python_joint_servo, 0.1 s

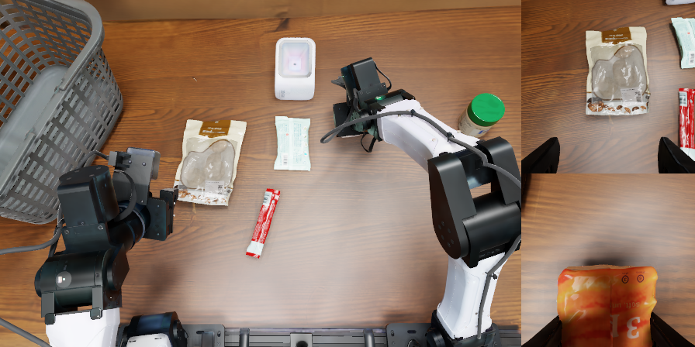R joints 17 120 78 -26 4 9, 459 -117 39, 41 6 -91, 10 -99 -1, 49. L joints 6 47 53 -56 11 12, 235 242 241, 64 -11 -76, -17 -99 0, 59. Camera 24 34 915, 34 5 -94, 0 -100 -5
right.servo_j([0.301, 2.087, 1.369, -0.449, 0.064, 0.166])
right.gripper.move(0.049)
left.servo_j([0.107, 0.826, 0.921, -0.978, 0.186, 0.203])
left.gripper.move(0.059)

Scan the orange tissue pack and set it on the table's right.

right.servo_j([0.300, 2.106, 1.328, -0.431, 0.081, 0.166])
right.gripper.move(0.043)
left.gripper.move(0.060)
